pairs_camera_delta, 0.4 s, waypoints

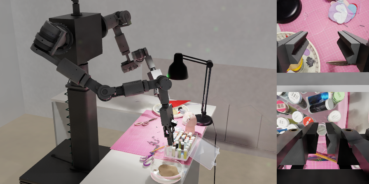R 176 269 1723, 17 95 27, -39 31 -87, 11. L 176 48 2111, 37 92 -8, -72 23 -65, 49. Camera 922, 0 -94 -34

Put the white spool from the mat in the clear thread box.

R: position x=+0 y=+0 z=+0 grip=+15 | L: position x=-1 y=+1 z=+3 rotation rx=+0.3 ry=-0.1 rz=+0.1 grip=+2
